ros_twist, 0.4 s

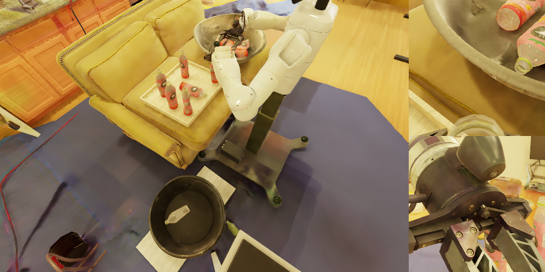R 376 -33 465, 1 100 -7, 100 -1 0, 84. L 417 25 405, 48 -68 -55, -81 -59 2, 28. Camera -50 938 1127, 28 -44 -85, -86 -50 -2

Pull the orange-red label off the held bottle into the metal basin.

right_twist: {linear: {x: 0.000, y: 0.000, z: 0.000}, angular: {x: 0.00, y: 0.00, z: 0.00}}
right_gripper: {position: 0.085}
left_twist: {linear: {x: -0.032, y: 0.112, z: 0.121}, angular: {x: -0.66, y: 0.08, z: 0.20}}
left_gripper: {position: 0.018}
